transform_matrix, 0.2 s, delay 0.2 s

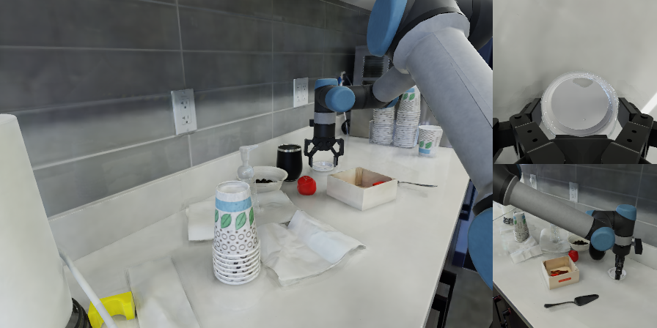R 722 -323 17, -1 0 -100, -70 -71 0, 75. Camera 80 529 368, 75 -58 -31, -62 -78 -4
matrix: 0.714 -0.700 -0.006 0.722 -0.700 -0.714 0.004 -0.323 -0.007 0.002 -1.000 0.017; gripper: 0.075

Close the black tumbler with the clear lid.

matrix: 0.715 -0.699 -0.003 0.722 -0.699 -0.715 0.002 -0.323 -0.003 0.001 -1.000 0.034; gripper: 0.035
